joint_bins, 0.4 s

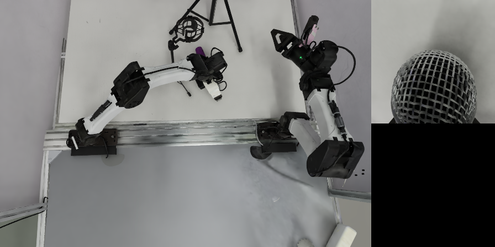R joints -5 47 26 8 -34 40, 308 -335 257, 86 47 -19, -21 67 71, 75. L joints -66 143 119 -43 -5 93, 250 -111 24, 23 -29 -93, -32 88 -35, 61. Camera -167 13 990, 22 0 -98, -4 -100 0

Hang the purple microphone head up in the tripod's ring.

128 128 128 128 128 128 203 128 129 129 128 128 128 165
